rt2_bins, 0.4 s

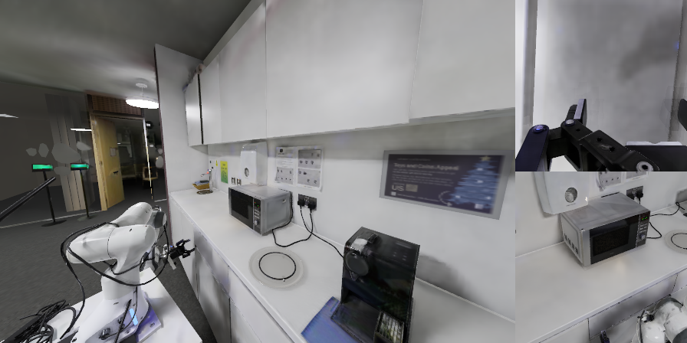R 466 359 -181, 85 -44 30, 28 -13 -95, 87. Camera -68 -763 562, 76 63 -14, 64 -77 -1

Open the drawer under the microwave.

0 141 125 129 128 128 128 0
